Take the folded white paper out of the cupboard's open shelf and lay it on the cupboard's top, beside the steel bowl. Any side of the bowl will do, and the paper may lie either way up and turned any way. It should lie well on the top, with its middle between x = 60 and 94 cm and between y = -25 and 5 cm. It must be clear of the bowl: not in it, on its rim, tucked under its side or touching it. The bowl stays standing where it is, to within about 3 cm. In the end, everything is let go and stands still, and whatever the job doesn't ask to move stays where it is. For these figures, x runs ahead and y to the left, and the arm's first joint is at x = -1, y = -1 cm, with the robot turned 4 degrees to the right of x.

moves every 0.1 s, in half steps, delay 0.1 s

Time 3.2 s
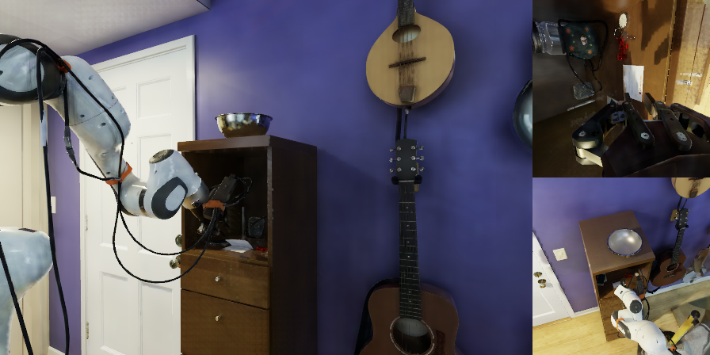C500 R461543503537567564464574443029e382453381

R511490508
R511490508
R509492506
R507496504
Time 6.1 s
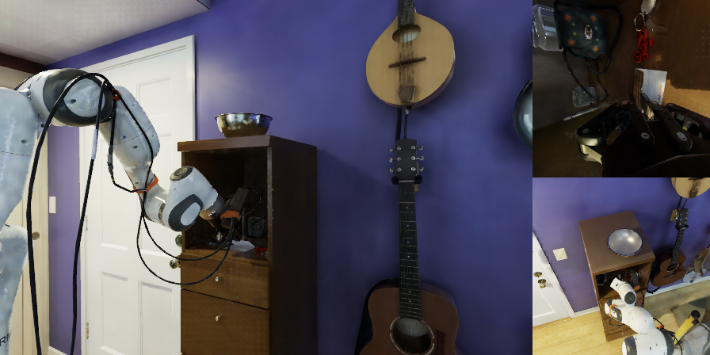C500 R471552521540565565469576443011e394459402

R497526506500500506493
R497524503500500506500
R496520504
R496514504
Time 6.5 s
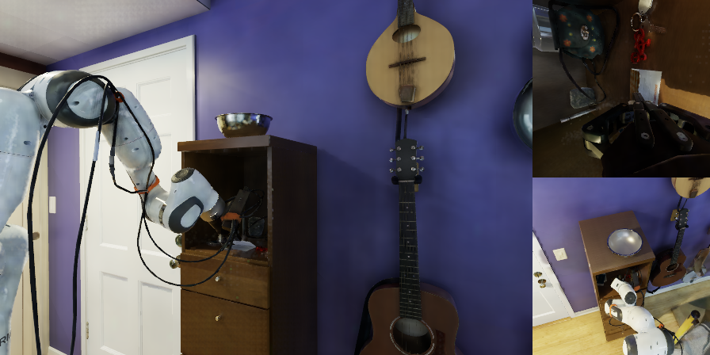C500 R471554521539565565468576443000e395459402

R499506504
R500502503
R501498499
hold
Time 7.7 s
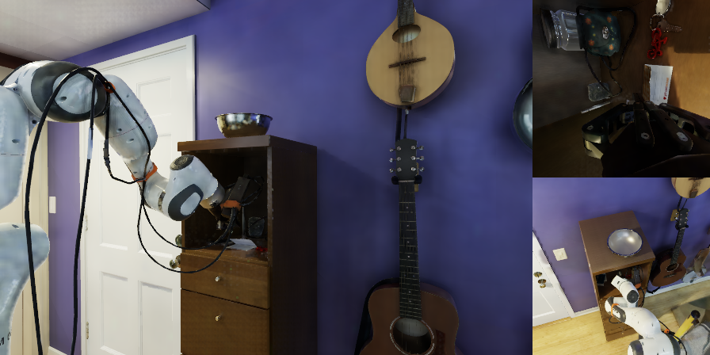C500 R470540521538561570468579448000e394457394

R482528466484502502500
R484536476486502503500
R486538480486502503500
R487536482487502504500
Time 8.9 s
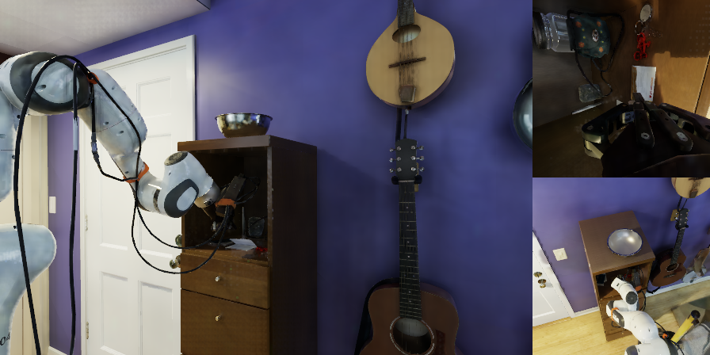C500 R468543516539566564467575443000e387455393

R499498504
R497496506
R497496506
R497496506
R497496506
R497496506
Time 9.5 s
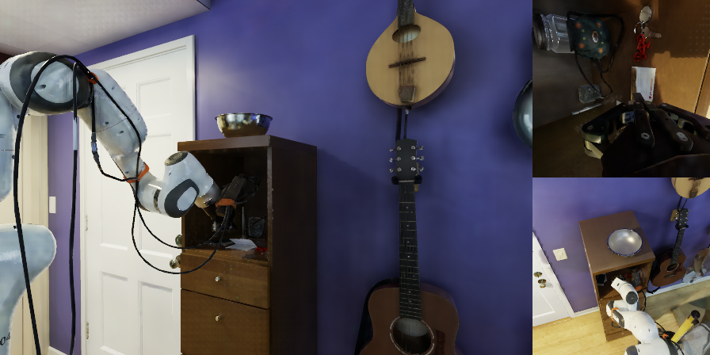C500 R468543516539566564467575443000e387455393

R499498504
hold
hold
hold
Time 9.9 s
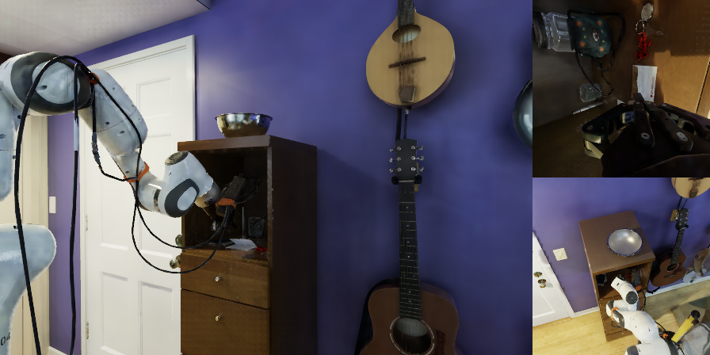C500 R467542516538566565466575443000e388455393

hold
hold
hold
hold
R501510504501498499529
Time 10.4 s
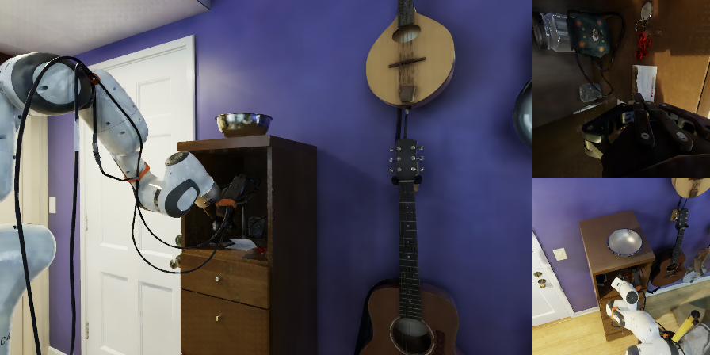C500 R468543516538566565466575443000e388455393

R506522508501496499529
R510532521501496499526
R515534534501496499517
R518534542504498499508
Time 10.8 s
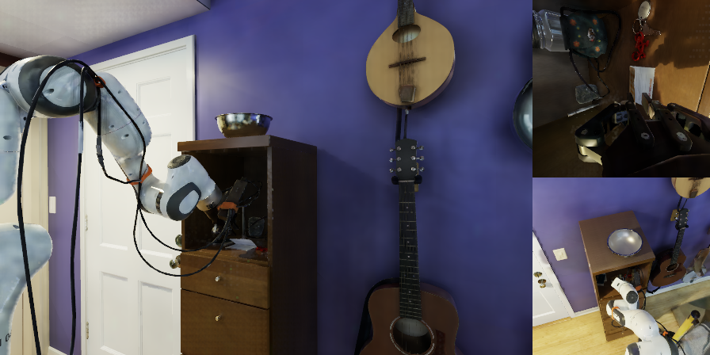C500 R468547517537568564466574442025e390456395

R521528545
R522520541507500498500
R520506528506502497500
R522500524507502496500
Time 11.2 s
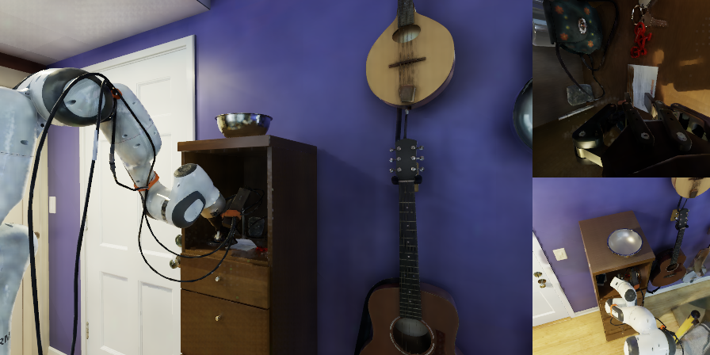C500 R470553522535569564467573440029e395459401

R522494521507504496500
R520492522508504497500
R519492521508504497500
R520492519508504497500
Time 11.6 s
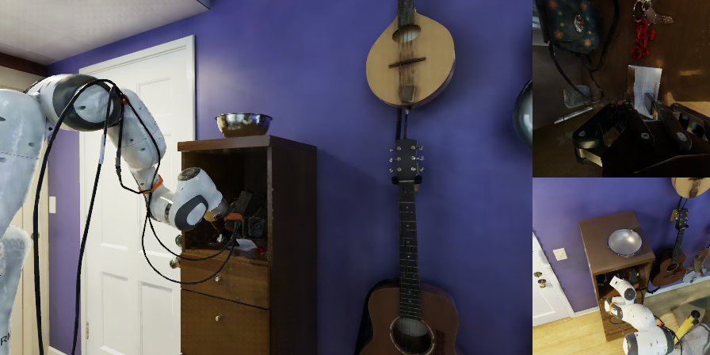C500 R471556525535569564467572440029e397461404

R519492518507504496500
R520492519507504496500
R516488515508504497500
R513488510508504497471
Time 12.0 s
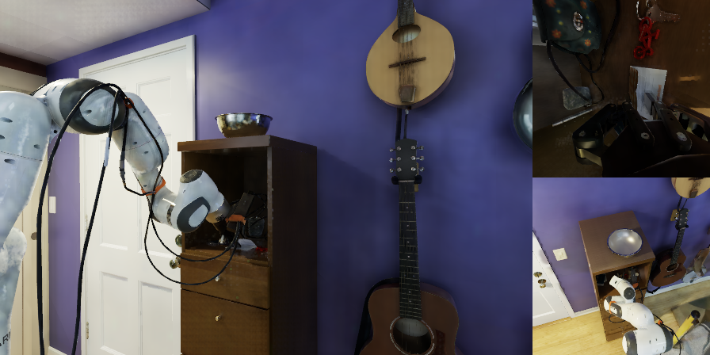C500 R472557527535569564467573440029e398462406

R511488505508504497471
R511486505508504497475
R513482504507504496484
R511484503506504497492
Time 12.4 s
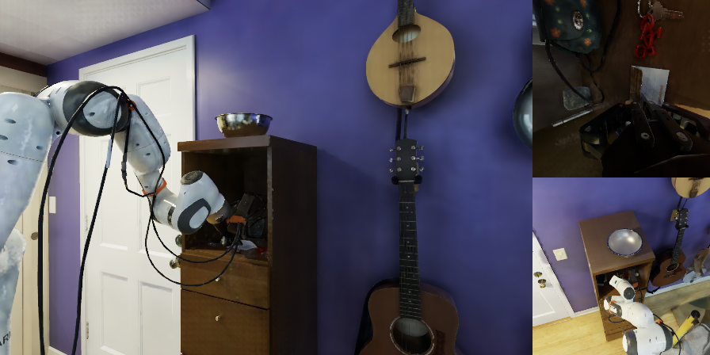C500 R473557528536567565468574441005e399462407

R504498496
R503498497
R503498497
hold
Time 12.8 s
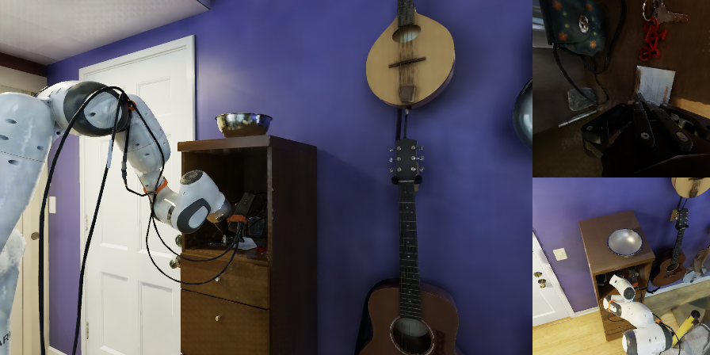C500 R474556528536566565467575442002e399462407

hold
hold
hold
hold
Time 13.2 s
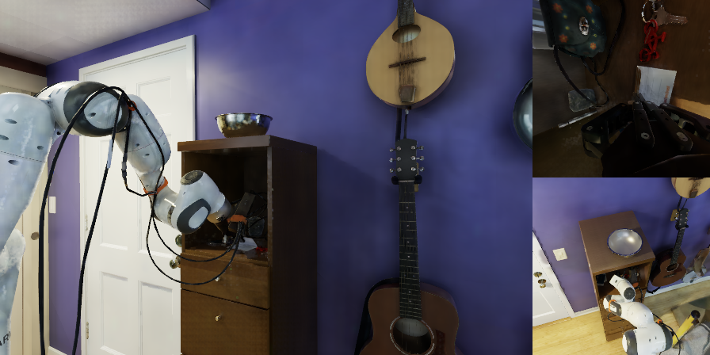C500 R474556528537566565467575443002e399462407

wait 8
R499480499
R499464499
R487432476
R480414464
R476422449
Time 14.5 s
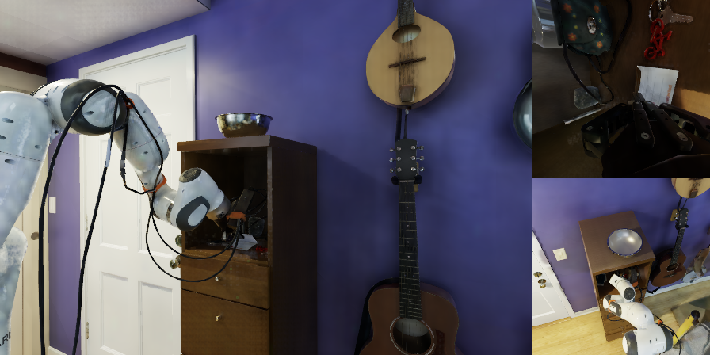C500 R473551528537564567468577444002e398461405

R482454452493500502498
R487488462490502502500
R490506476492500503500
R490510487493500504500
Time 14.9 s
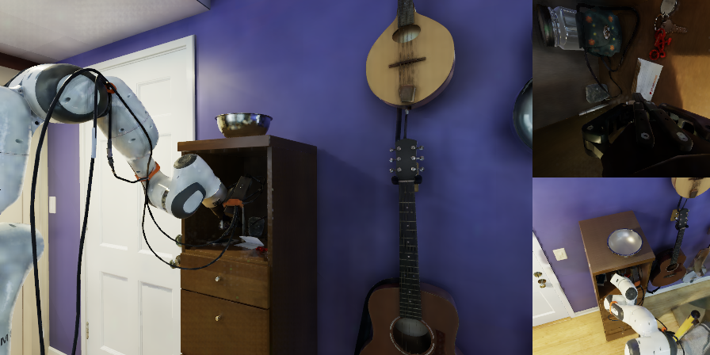C500 R472542524538564567469577444000e393458398

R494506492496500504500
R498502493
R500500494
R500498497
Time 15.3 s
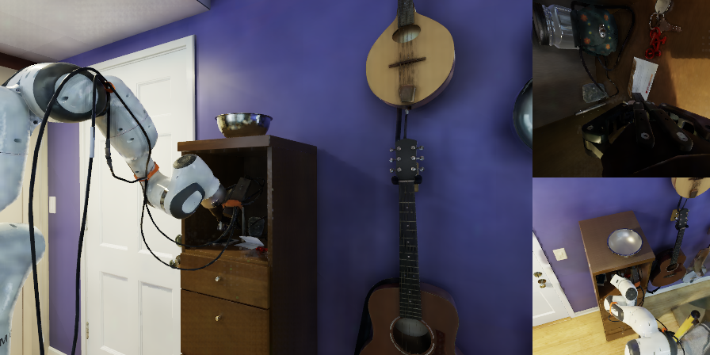C500 R471543523537565566468576443000e393457398

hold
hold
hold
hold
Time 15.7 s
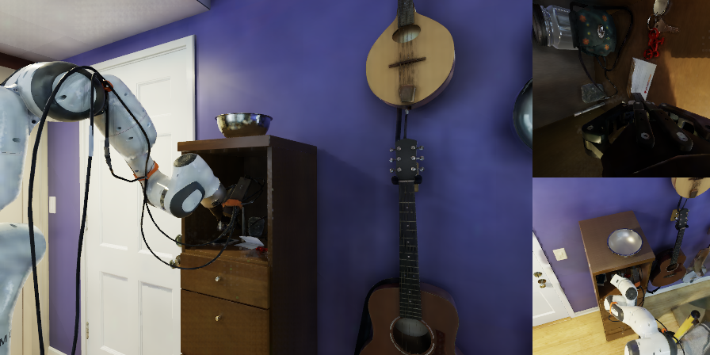C500 R471543522537566566467575443000e392457397

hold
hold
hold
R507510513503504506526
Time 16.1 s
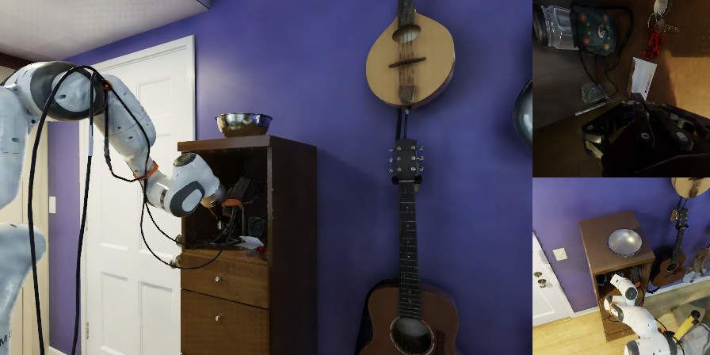C500 R471543522537566566467575443000e392457398

R513518524507508510526
R516528541510512515523
R518534556514514517514
R522544566512510514505
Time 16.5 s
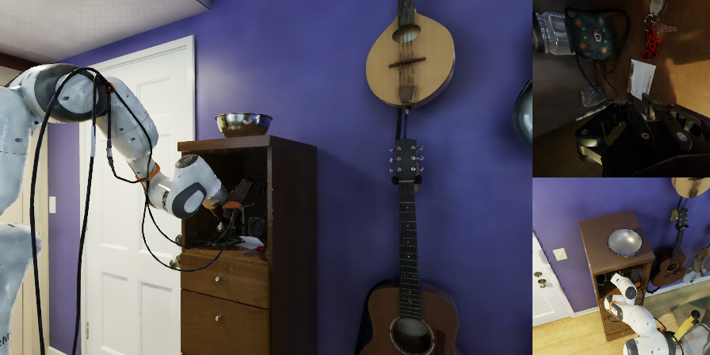C500 R472545523537566565461575446024e393458400

R527548567510506510500
R525542558509502506500
R526540550507502501500
R526534545508502500500
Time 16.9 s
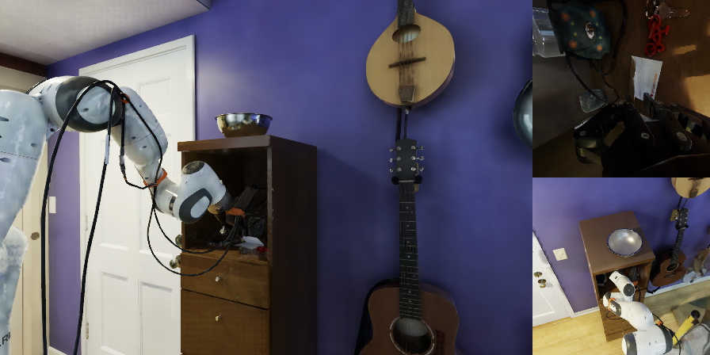C500 R474550530535567565456573448026e397461406

R523532542507502498500
R518524536507500498500
R515522534506500497500
R515520531
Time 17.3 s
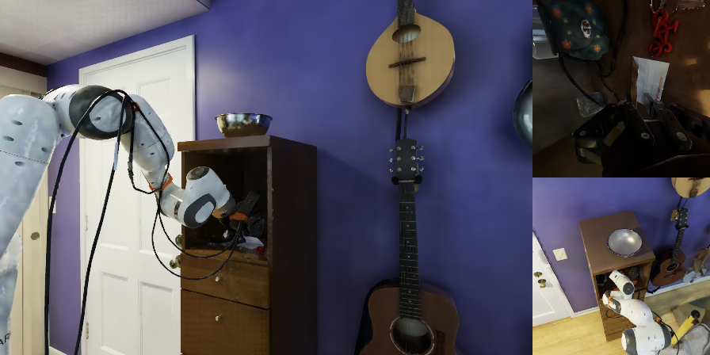C500 R476554533535567566455573449026e400464409

R513518527
R510516524506500497474
R509512520506500497474
R509510517506500497477
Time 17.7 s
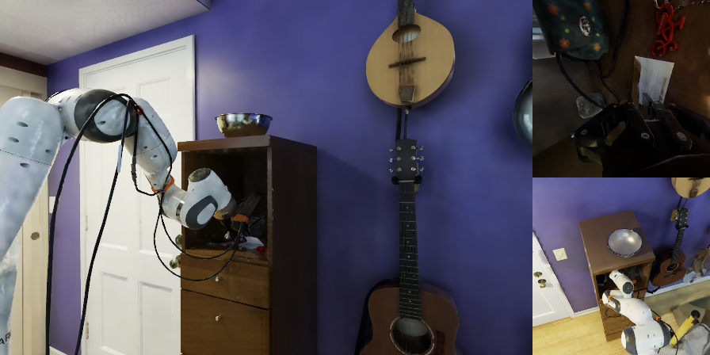C500 R477555535535567566455574449018e401465411

R507510515504500496487
R507510515
R503516511
R502518507
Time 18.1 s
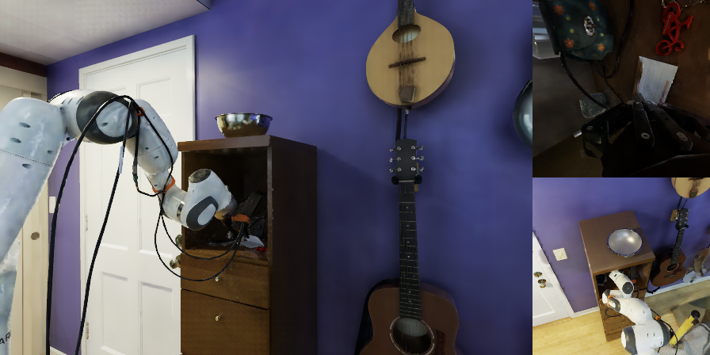C500 R478554536536565567457575451001e402466412

R500518503
R500518500
R500516497
R499514496
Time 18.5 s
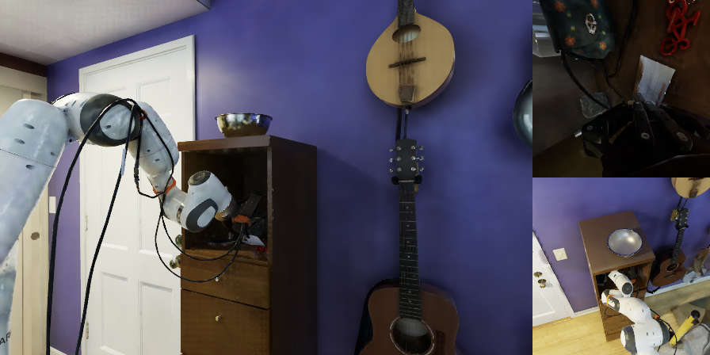C500 R478554538537564568458576451001e403467413

R500514494
R497510492
R496506487
R494502486
R494498483
R494498483
R494498483
R494498483
R494498483
R493498485
R493498485
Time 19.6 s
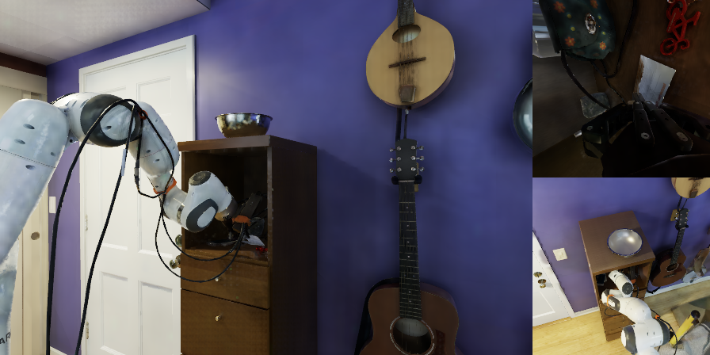C500 R478554538537564568457576452001e403467412

R491498486
R493500487
R494500492
R496498496
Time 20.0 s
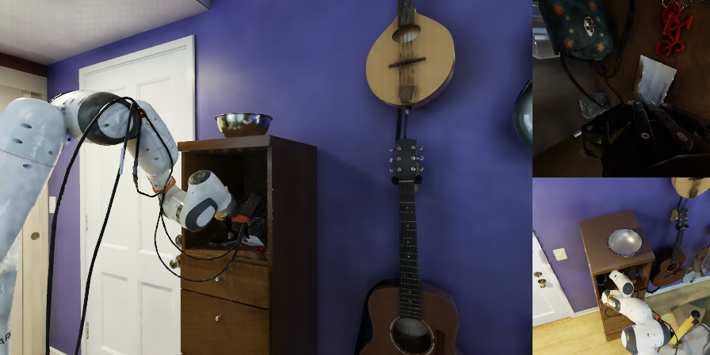C500 R478554536536565567457576451001e402466411

hold
hold
R499498504
R500498506
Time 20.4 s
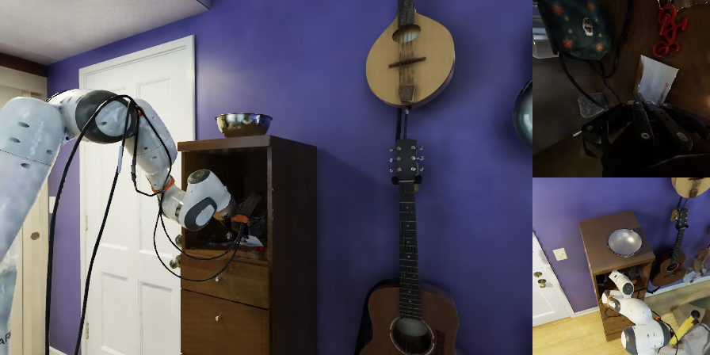C500 R477554535536565567457575450001e402465411

R500498506
R500498506
R500498506
R500498506
R500498506
R496496507
R490496510
R490496510
R487494510
R487492507
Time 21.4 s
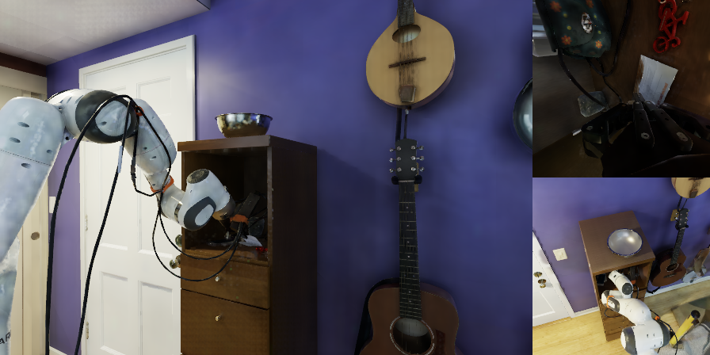C500 R476554536536565567456575450001e401465411

R492492506
R496492501
R501492499
R503494497
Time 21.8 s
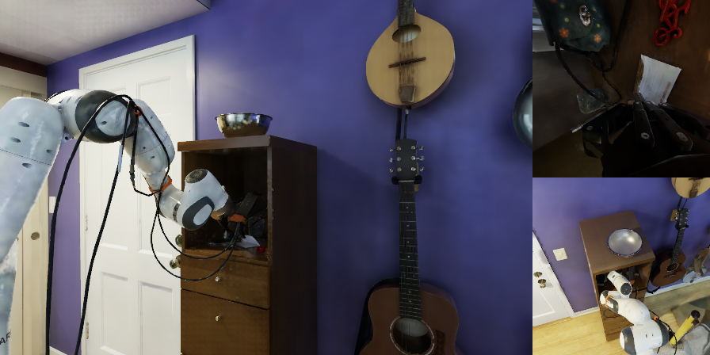C500 R474554537535565567456575450001e400465412

R506494497
R506494497
R506492497
R503494497
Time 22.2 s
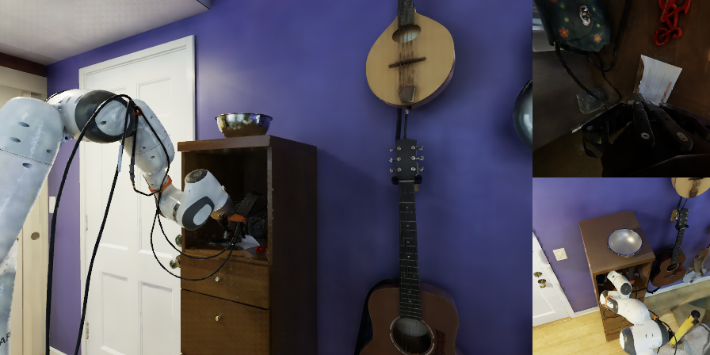C500 R474554537535565567456575450001e400465412

R501494499
R500494500
R500494500
R501496501
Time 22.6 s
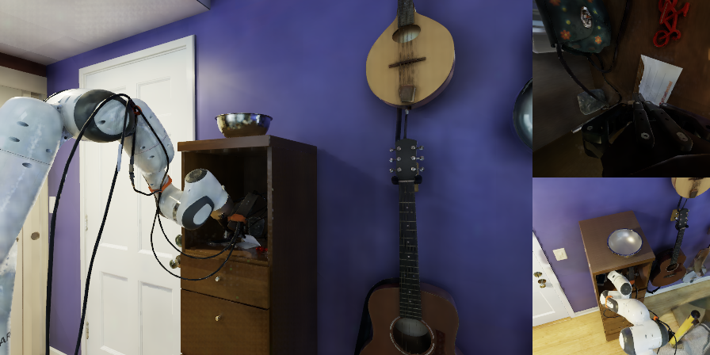C500 R475554537536565567456575450001e400465412

hold
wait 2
R499492499
R496484496
R484474485
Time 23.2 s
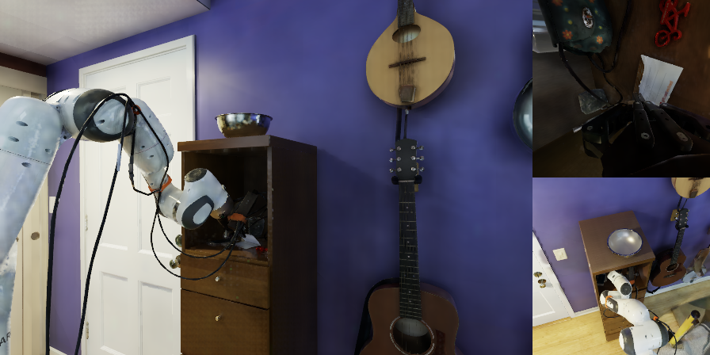C500 R475553537536565567456575450001e399464412

R474466475
R465468464
R464474457
R467484454
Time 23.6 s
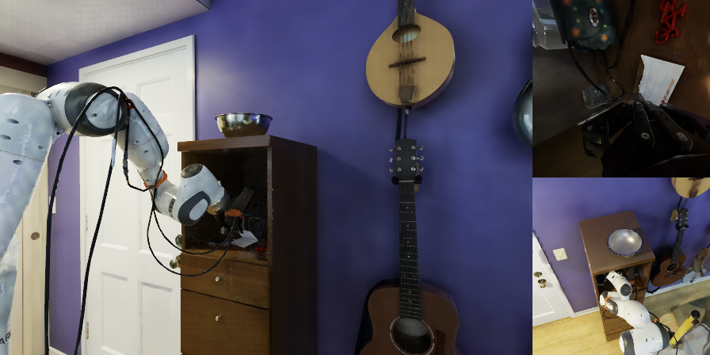C500 R472549535536564567457576451001e397462409

R472490459
R478494465
R481494473
R485494478
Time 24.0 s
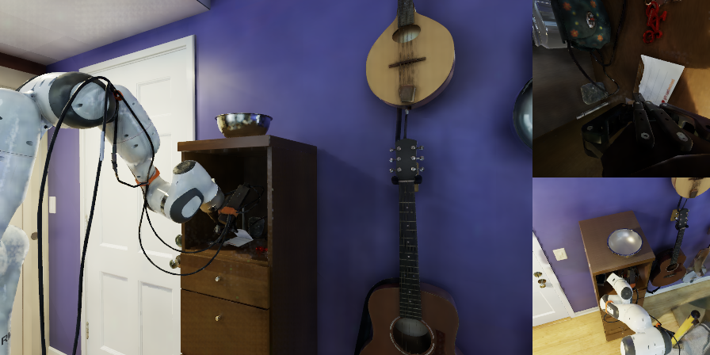C500 R468547529536565567457575450001e393459404

R487494482
R488492483
R488492483
R491490489
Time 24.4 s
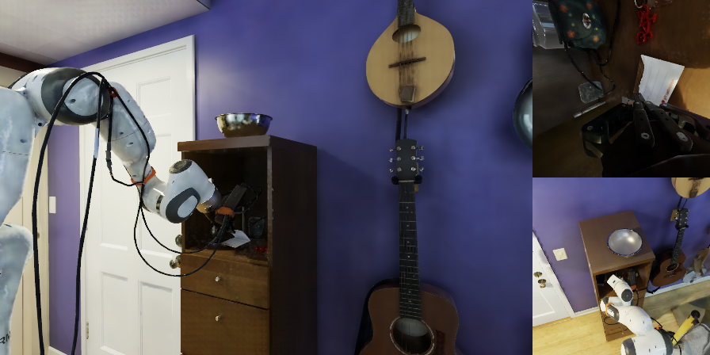C500 R466547526536566566457575450001e392458402

R496490493
R499490499
R500490503
R500492503
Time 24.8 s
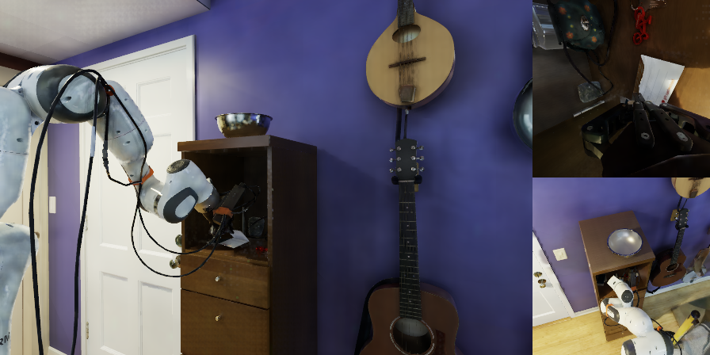C500 R465547525536566566456575450001e391457401

R501492504
R500492503
R501494501
hold
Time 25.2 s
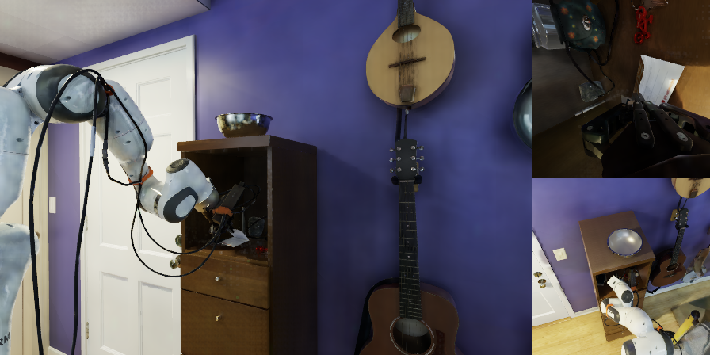C500 R465547525536565567456575450001e391457400

hold
hold
hold
hold
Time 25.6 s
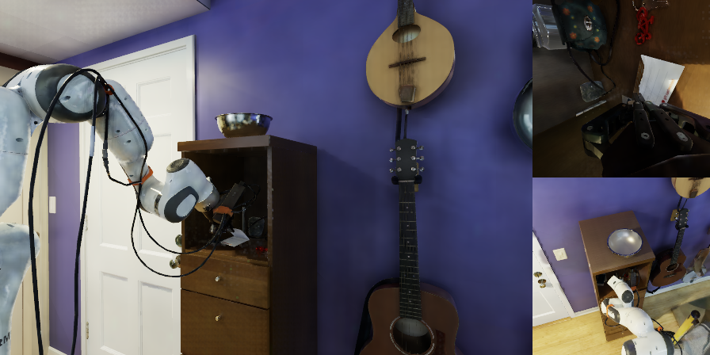C500 R465546525536565567457575451001e390457400

R484492482500510500499
R468484464500518500499
R452474443499528501499
R442464427497534500499
R436454416497538497499
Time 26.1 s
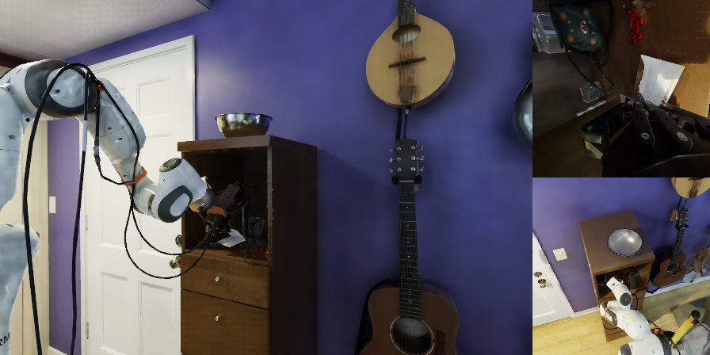C500 R461545522540565565452575454001e383455400

R449460429496532496499
R449462423494532497499
R449464420494534500499
R446462415496538501499
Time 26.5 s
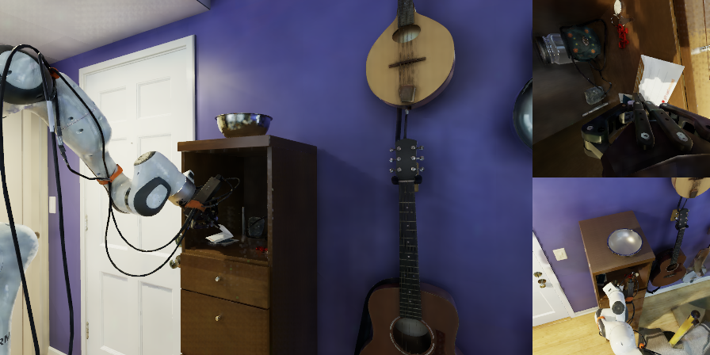C500 R453540513550564558447576462001e361454399

R455466431497530500499
R442452425497534500499
R432438418497540500499
R425416416497544500499
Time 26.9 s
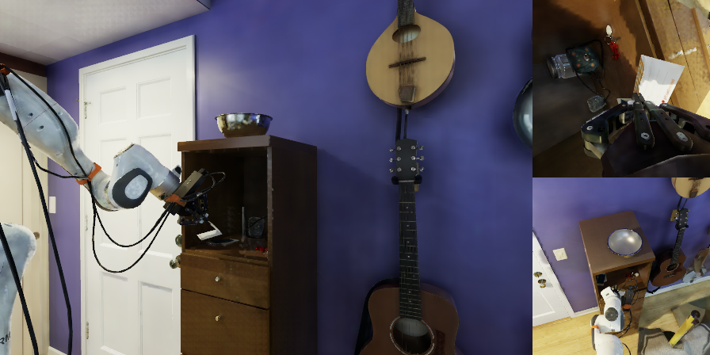C500 R447536504558565549441575469001e339458396

R421396421499544499499
R422378433500540497499
R428368445503534497499
R437354470503528500499
